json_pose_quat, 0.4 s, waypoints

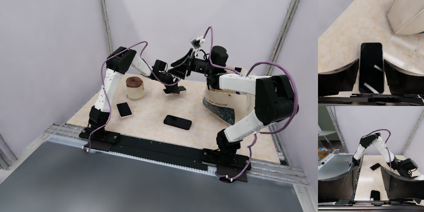R 179 -20 347, 0 99 16, 100 0 -1, 73. L 473 -6 73, 43 -77 -46, -86 -50 3, 75. Camera -570 -147 668, 79 20 -57, 24 -97 0
{"right": {"position": [0.179, -0.020, 0.347], "rotation": [0.543, -0.460, -0.455, -0.535], "gripper": 0.073}, "left": {"position": [0.473, -0.006, 0.073], "rotation": [0.269, 0.744, -0.420, 0.445], "gripper": 0.075}}

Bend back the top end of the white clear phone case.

{"right": {"gripper": 0.072}, "left": {"position": [0.448, -0.017, 0.158], "rotation": [0.315, 0.669, -0.428, 0.519], "gripper": 0.060}}
